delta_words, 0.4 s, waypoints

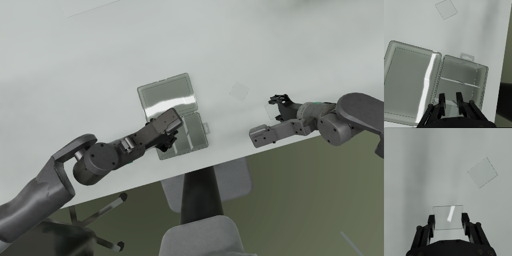R 232 681 -86, -17 99 -3, -46 -5 89, 44. L -61 657 -137, 51 86 9, 55 -24 -80, 19. Camera 762, -1 98 -20, 100 1 0

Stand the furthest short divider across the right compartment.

R left 53 up 37 away 18 tipnear 2 cw 7 tipleft 7 close 2 L right 14 up 9 away 24 tipnear 4 ccw 9 tipright 5 open 1
